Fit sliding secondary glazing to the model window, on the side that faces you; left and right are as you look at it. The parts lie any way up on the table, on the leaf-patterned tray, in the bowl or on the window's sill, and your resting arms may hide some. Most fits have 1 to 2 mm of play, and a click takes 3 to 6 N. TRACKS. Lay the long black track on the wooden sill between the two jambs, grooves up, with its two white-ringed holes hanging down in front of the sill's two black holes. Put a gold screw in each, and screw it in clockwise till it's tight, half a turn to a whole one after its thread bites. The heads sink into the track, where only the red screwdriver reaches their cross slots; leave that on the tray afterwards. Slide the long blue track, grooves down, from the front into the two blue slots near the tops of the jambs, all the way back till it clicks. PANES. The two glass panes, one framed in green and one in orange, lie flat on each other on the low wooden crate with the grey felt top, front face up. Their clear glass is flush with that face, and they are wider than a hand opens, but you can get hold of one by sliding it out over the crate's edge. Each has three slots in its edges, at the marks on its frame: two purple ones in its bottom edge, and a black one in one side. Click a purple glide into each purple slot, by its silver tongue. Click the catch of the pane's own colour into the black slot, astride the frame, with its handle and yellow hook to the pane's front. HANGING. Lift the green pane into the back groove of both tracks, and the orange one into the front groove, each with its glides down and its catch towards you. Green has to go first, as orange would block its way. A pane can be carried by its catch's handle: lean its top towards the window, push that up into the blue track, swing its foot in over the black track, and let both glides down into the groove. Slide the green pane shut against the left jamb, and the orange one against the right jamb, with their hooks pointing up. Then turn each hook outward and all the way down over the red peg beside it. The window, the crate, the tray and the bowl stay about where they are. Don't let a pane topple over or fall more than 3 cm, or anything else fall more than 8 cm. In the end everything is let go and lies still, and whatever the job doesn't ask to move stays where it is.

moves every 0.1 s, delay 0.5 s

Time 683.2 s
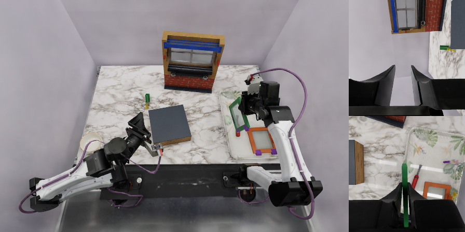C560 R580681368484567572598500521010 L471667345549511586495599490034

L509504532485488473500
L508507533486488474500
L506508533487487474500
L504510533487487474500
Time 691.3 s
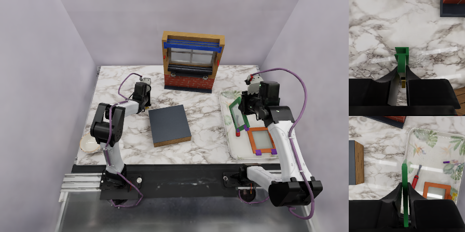C560 R580681368484567573598500521010 L460732411507566575600500491012

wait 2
R485496500499494502491 L500487499
R470492500498489504491 L501474498
R464490500498486505491 L502468498
R456485499498483508491 L501458491502504504490
R454481497498482509491 L499450484504506509490
R458482496497484508491 L499454481504507510490
R455483495496483509491 L499459476505509513490
R453484494495483509491 L496468472504510516490
R459485493496485509491 L494479472503508516490
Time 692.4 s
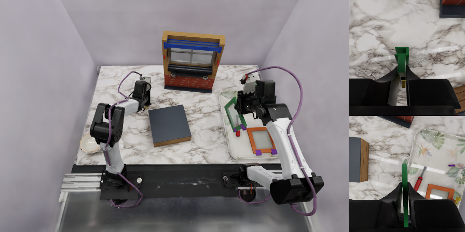C560 R574681368477568570596502529010 L460730411507567574600500491012

R456484492496483509491 L493482467502509518490
R454483492496482510491 L492482466502509519490
R458483493496484509491 L491485469502508518490
R454482493495482510491 L491481468503509518490
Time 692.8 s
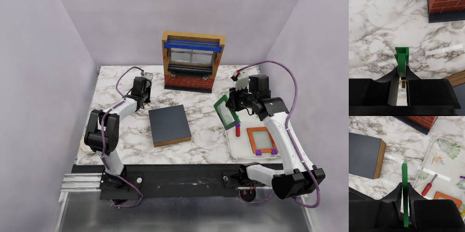C560 R563678369462567564590509544010 L462716408508563577598508483012

R454482491495482510491 L491480468503509519490
R458482491496483509491 L491485469502508518490
R455482489495482509491 L491484468503508519490
R454481489495481510491 L490484467503509520490
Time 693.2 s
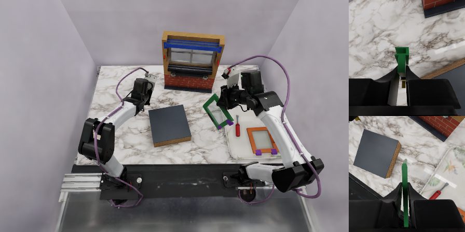C560 R551675369449566555581516556010 L462709401507561579594523474012

R458481490496483509491 L489489470502507518490
R456482489495481509491 L490485469502508519490
R455481488495480509491 L490484469502508520490
R459481488496482509491 L490489471501507518490
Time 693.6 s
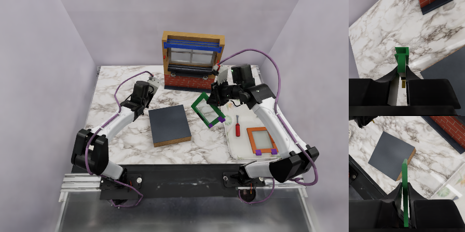C560 R539672369437563545570523567010 L463701394507557582586538466012

R472486487496486507491 L490487467502509520490
R486491486497491505491 L488485465502510522490
R493490488498494503491 L488483460503511525490
R495490490499495503491 L489479459504512526490
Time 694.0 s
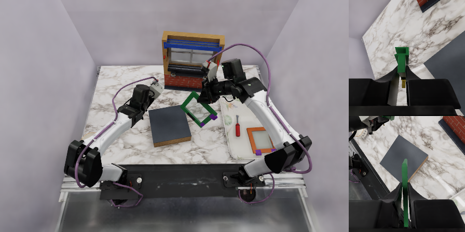C560 R527668369427560533558529576010 L463694387507554584576552461012

R495490490499495502491 L488480460504512527490
R495491490499495502491 L486482461503511529490
R496492491499496502491 L487485463503511529490
R497498493498497501491 L489485464504510529490
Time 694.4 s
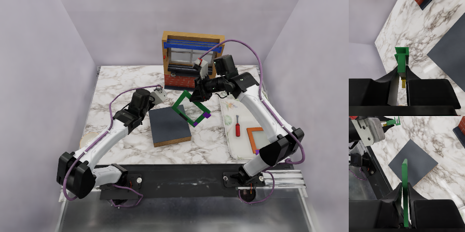C560 R519667369422557524549534580010 L463687379508550586561565456012

R498502496 L494487468505510528490
R499502498 L497489471507510528490
L505498476508509527490
L510506480510509527490
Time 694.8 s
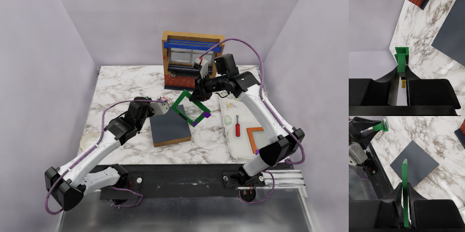C560 R519665368420556522546534582010 L464677368512545588539580454012

L516520488510506524490
L519530495510504522490
L522530501510502517490
L525528503511502513490
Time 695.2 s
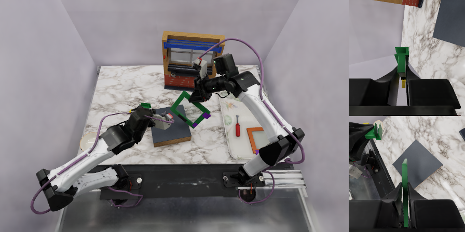C560 R518664366419556519544536582010 L467672358516543589512588455012

L527527504511503511490
L529527503511504509490
L519515503510502505490
L520516503510502504490
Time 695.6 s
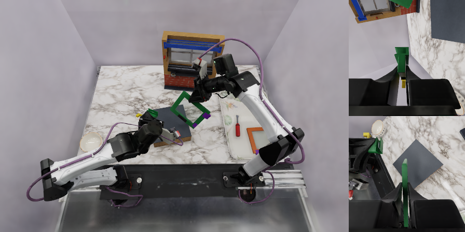C560 R518665366419556519544536582010 L475677353519540590486591462012

L522517503510502505490
L526525502510503507490
L520522501508502506490
L517516501508502505490
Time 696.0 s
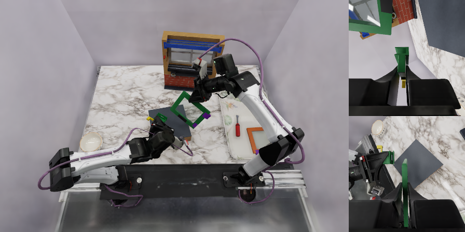C560 R518665366419556519544536582010 L485688354520537591470590469012

L514508502508501502490
L515508502508501503490
L512510501507501504490
L508508500506500504490
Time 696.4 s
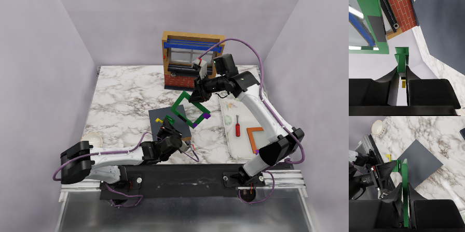C560 R518665366419556519544536582010 L494695355522533592461589477012

L502504500505499502490
L499499500504499501490
L497495500503498500490
L497493500
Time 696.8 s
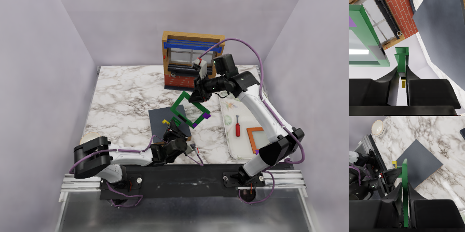C560 R518665366419556519544536582010 L501700355525529592457589484012

L497492500
L499490501
L499490501
L498492500
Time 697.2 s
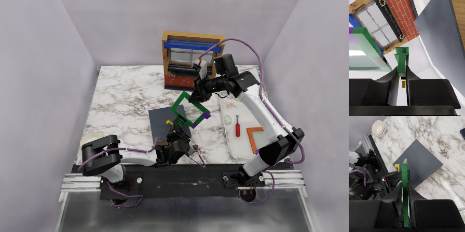C560 R518665366419556519544536582010 L504701356526526593454588488012

L496495499501498502490
L494497499501498502490
L494497499501498502490
L494497499
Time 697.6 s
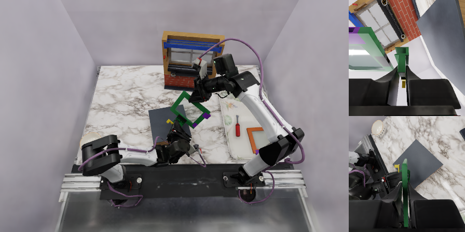C560 R518665366419556519544536582010 L505699356527525593455589489012

L494497499
L495497499
L496497500
L497497500
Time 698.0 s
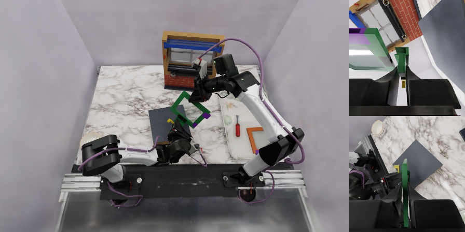C560 R518665366419556519544536582010 L506698356527525593455589489012

L498498500
hold
hold
hold
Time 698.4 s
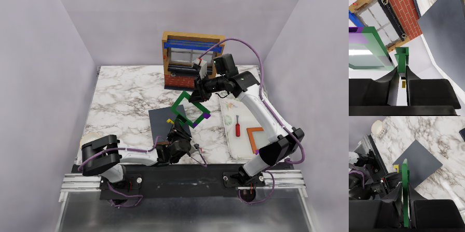C560 R518665366419556519545536582010 L505698356525525593454588489012

hold
L501500500
L502499499
L502498499
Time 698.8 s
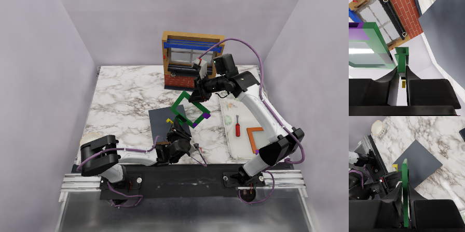C560 R518665366419556519545536582010 L505698356525525594454588489012

L503496499
L504494499
L505493499
L504493499
L503495499
L502496500
L501496500
L502496500
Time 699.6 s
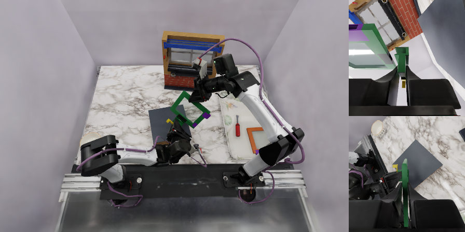C560 R518665366419556519545536582010 L505698356525525594453587489012

L502496501
L501497500
hold
hold
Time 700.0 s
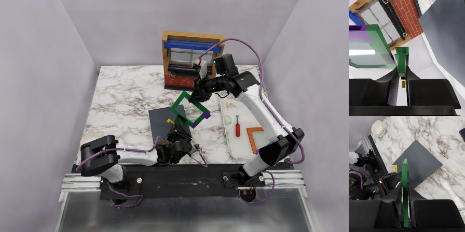C560 R518665366419556519545536582010 L505697355525525594452587489012

hold
hold
hold
L500500500
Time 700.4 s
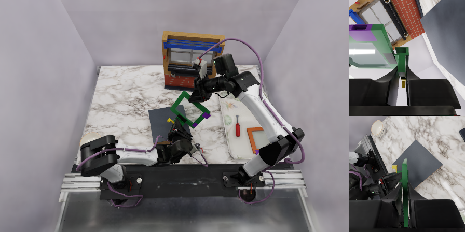C560 R518665366419556519545536582010 L506696355525525594453588489012

L501499500
L501498501
L502497501
L502497501
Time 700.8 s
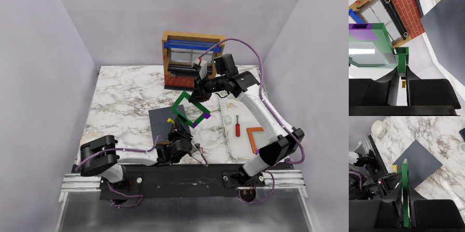C560 R518665366419556519545536582010 L506696355525525594454588489012

L501498501
hold
hold
hold
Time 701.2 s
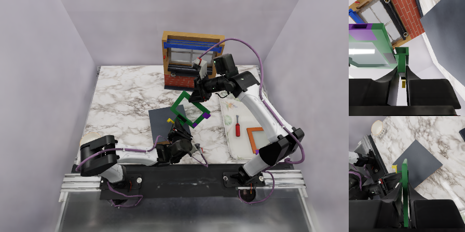C560 R518665366419556519545536582010 L506696355525525594454588489012

hold
L501499500
L502498500
L502497500
L501497501
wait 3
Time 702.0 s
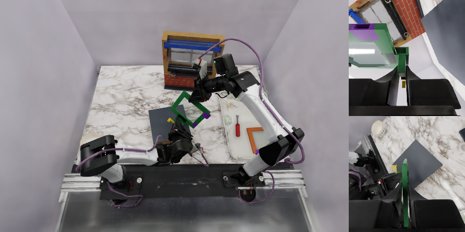C560 R518665366419556519545536582010 L506695355525525594454588489012

hold
hold
hold
L501499500
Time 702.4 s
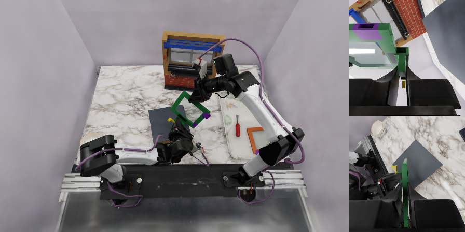C560 R518665366419556519545536582010 L507694356525525594454588489012

L502499500
L502498500
L502497500
L502497500
L502498500
L502498501
L501498501
L502498500
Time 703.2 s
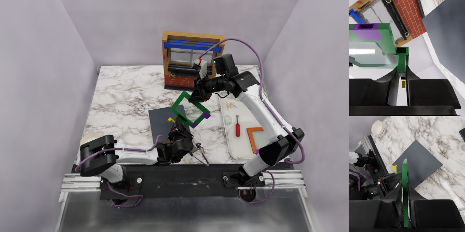C560 R518665366419556519545536582010 L507694356525525594453588489012

L502498500
L502499500
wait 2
L502497500
L503495501
L504494501
L504493502
L505492501
L504493501
L504494501
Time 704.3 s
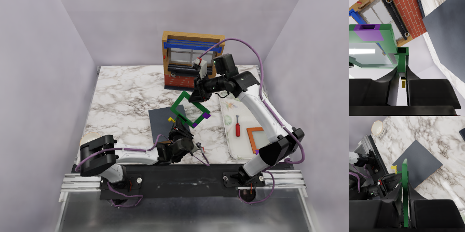C560 R518664366419556519545536582010 L507694356525525594453588489012

L504492501
L505490502
L506490501
L505491501
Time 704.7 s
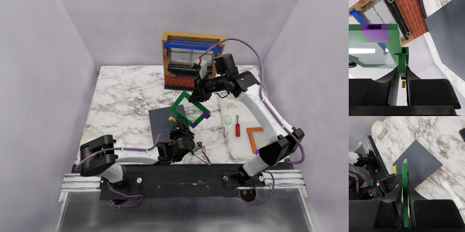C560 R518664366419556520545536582010 L508692356524525594454588489012

L504494501
L503494501
L504494501
L504494500
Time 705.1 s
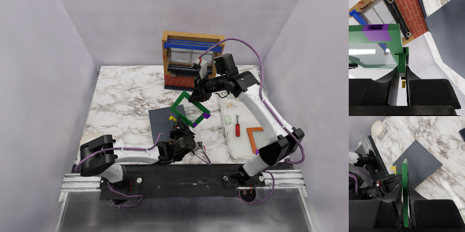C560 R518664366419556520545536582010 L508691356524526594453587488012

L504494500
L504494500
L503495501
L503495501
L503495500
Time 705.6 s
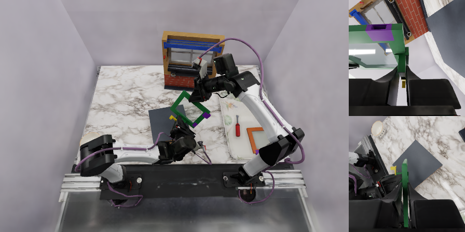C560 R518664366419556520545536582010 L508691356524526594452587488012

L503495500
R501502499 L503496500
R501502499 L503496500
R501502499 L502495500499499496490
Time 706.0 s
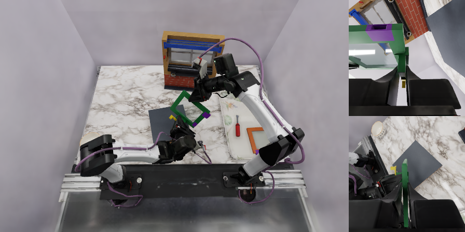C560 R518664367419555520545536582010 L508690357524526594452587488012

R501502498 L502495501498498494490
R500502498 L502495500499499495490
R500502498 L503496499500500496490
R500503498 L503497498502501499490
R500503498 L503497498503502502490
R500503498 L504497498503503503490
R500503498 L504497498504503503490
R499504498 L502498499502501501490
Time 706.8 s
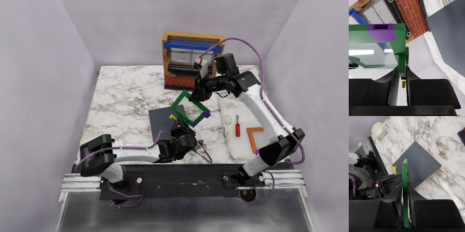C560 R518664367419555520545536582010 L508690357523527594453587486012

R499505498 L501498499501500498490
R498506498
R498506498
R498506498
R498506498
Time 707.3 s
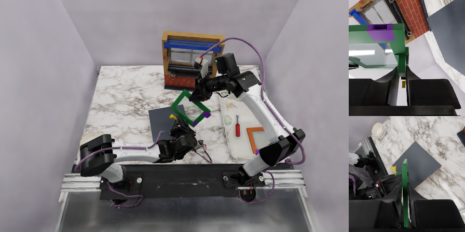C560 R519663367419554521545535582010 L509689357523526594452587488012

R498506498
R498506498
R498506498
R498506498
R498506498 L500500500500500499514
R498506498 L500500500500500500512
R498506498 L500500500500500500511
R498506498 L497505500499500504500
R498505498 L495504491498500504500
R498505499 L493503482498500504500
R499505499 L487501470497499501510
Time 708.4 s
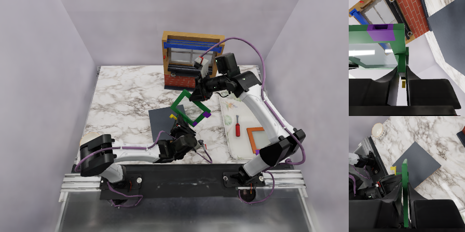C560 R519663367419554521545535582010 L509689357524525594453588488018

R500504502 L481499461496498497510
R501503507 L481500469496497497507
R502502513504504499492 L480499486493493494500
R503502516506504498491 L481497503490489491500
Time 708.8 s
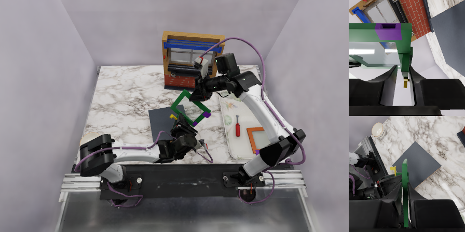C560 R518663366419555520544535582010 L509688356524525594454588489024

R504501514506504499491 L482493511488487487500
R504501512505503498491 L485488513487487483500
R505501513506507504491 L487484513487488481500
R508501513507510510491 L489480512487488478500
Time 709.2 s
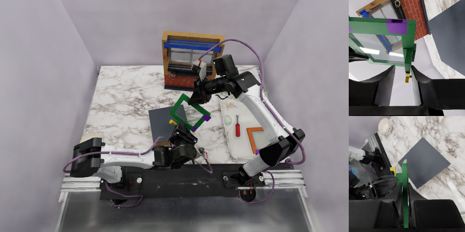C560 R517664362417555514541541582010 L509685346530526592460591487035

R510499510507512516491 L489480512486488478500
R508475504510511524491 L482500512483489485500
R503451502515510530491 L479517514481489491500
R499442502517510532491 L480523512479490493500
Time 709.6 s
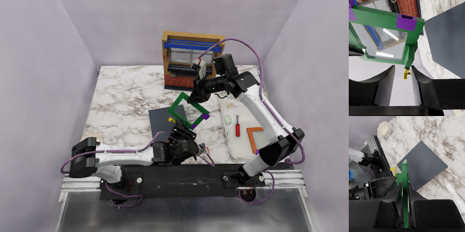C560 R516663365417553517541538583010 L507683348527533590473593474035

R498446502516509532491 L481521512479490492500
R498452502514508532491 L481520512479490490500
R500455503514509531491 L481523513479490490500
R502452503515509531491 L481526513478490491500
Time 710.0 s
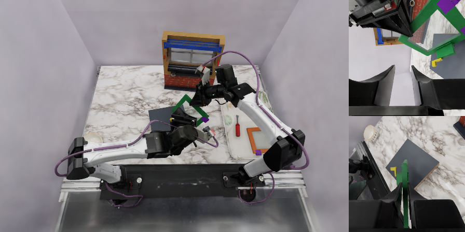C560 R521676370419550529552539577010 L509667351532530590509593465035

R503448502516509531491 L480525513478490490500
R503444501518509532491 L481524513477490489500
R505443501518509532491 L481528514477490489500
R506443500518509532491 L481530514476490489500
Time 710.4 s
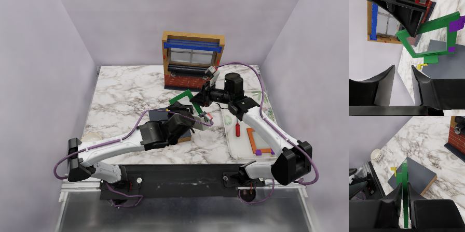C560 R521673373415528545553542574010 L508662356534535587530584455035

R507443500519510532491 L482532514476491489500
R507445500519510532491 L482533514475491488500
R505451499517509531491 L483535515474491488500
R506455499516509531491 L484536515474491488500
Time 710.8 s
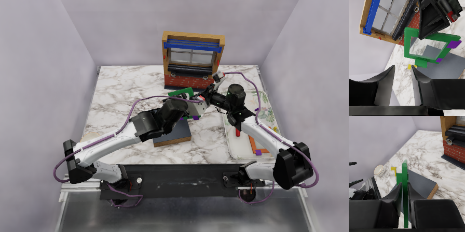C560 R522673376418507556553547571010 L505657361537537585550569448035

R507456496514506525491 L485538515473491487500
R507457493512503519491 L485539514473491487500
R506458490511500514491 L488541508476493492500
R504463489509498510491 L490540507476494493500
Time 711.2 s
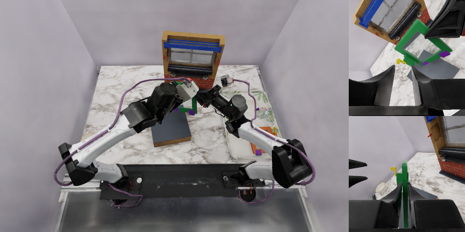C560 R524668379427483566551550569010 L501654367540538583567550445035

R501470489507496508491 L491540505476494494500
R500475489505496506491 L489539508477494494500
R500478490504496505491 L489540505479494497500
R499481491504497504491 L490542502479495498500
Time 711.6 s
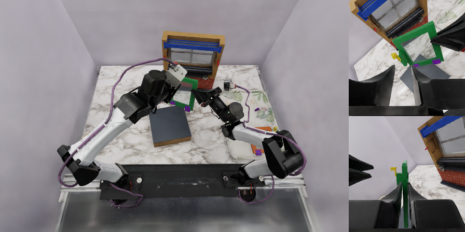C560 R524665382438467571550553568010 L497652374542539582579529446035

R499484493504497503491 L491540502480495498500
R499487495503498502491 L489540505479494498500
R499493498 L488539506479494498500
R499496500 L489539506479494498500
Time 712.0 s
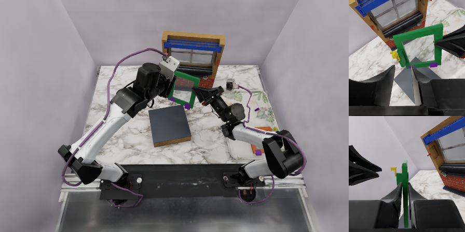C560 R525661381440462570547554570010 L496650377545540580583515446035

R499498501 L490541502480495500500
L491543499481496502500
R499502501 L492543498482496504500
R500503501 L491543498483496505500
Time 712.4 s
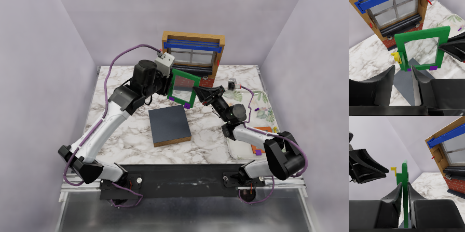C560 R525658379440458568544553572010 L495650379547540579585505447035

R500503501 L491543498483496505500
R500503502 L490543499484496506500
R500503502 L491540498485497506500
R500503502 L493533495488498506500
